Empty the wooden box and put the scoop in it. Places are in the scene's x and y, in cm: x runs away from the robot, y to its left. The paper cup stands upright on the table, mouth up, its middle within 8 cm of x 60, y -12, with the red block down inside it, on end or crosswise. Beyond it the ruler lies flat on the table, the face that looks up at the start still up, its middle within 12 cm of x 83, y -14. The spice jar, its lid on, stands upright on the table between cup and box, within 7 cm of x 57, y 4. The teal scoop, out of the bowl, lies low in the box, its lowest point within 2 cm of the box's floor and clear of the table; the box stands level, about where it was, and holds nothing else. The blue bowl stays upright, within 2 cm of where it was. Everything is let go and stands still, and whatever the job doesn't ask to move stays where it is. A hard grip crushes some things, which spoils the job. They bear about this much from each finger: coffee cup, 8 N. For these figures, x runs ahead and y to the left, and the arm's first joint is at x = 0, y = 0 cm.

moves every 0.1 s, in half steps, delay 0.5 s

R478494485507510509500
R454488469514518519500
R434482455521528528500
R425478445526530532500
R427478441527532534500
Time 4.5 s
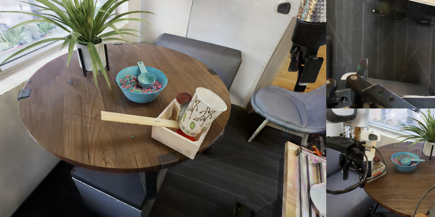C541 R600560354530595503472512405088e684483295

R428482442527534534500
R431486445527536536500
R431488445527536536500
R431490447527534536500
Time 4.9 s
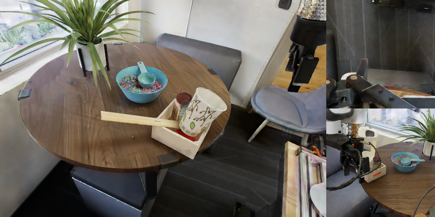C541 R591558350522597508461516409088e685484293

R433492448525534536500
R432494449525536536500
R433496452525536536500
R432496454525536534500
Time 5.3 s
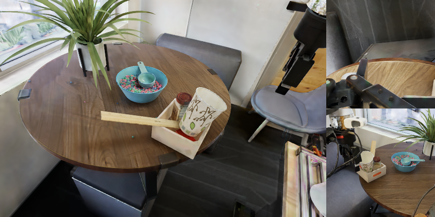C541 R580555341507598519445520419088e688486288

R431498458525536534500
R432498460527536534500
R430498464528536533500
R433496469529534531500
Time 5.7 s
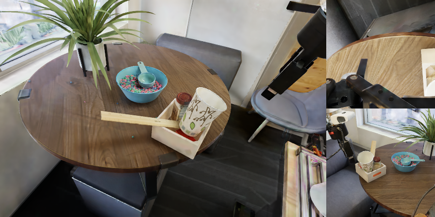C541 R568554333495595531429518432088e689488284

R437494473526530527500
R444492478521524523500
R459492488513518516500
R462492492511514515500
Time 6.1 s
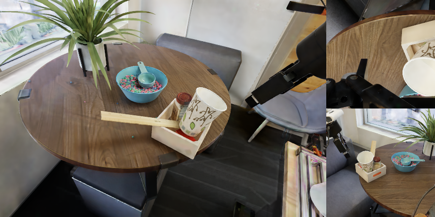C541 R558555324486589544416513447088e686489278

R464492494510512513500
R464492492510512513500
R467494491509510510500
R469494492509510510500
